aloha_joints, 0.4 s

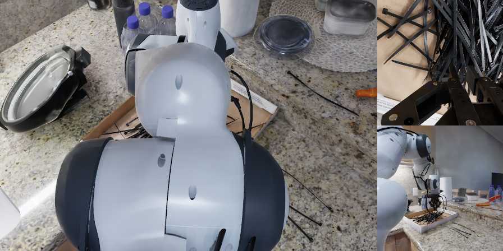R joints 24 35 1 -94 -1 136 9, 646 309 72, 10 6 -99, -31 95 3, 18. Camera 98 12 861, 49 28 -82, 50 -86 0
[0.425, 0.603, 0.021, -1.647, -0.010, 2.374, 0.150, 0.20]

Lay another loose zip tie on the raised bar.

[0.452, 0.606, -0.007, -1.663, -0.041, 2.418, 0.200, 0.19]
